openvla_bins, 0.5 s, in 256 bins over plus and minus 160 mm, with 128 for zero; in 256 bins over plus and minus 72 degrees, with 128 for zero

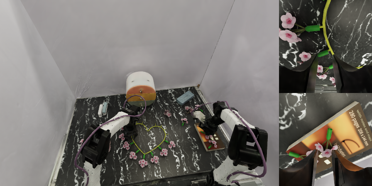R 442 251 878, -22 55 81, 45 -68 58, 29. L -53 295 889, 0 61 79, 97 -18 14, 28. Camera 892, -3 -70 -72

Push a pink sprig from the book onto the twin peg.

128 128 128 128 128 129 84 129 130 130 128 123 123 80
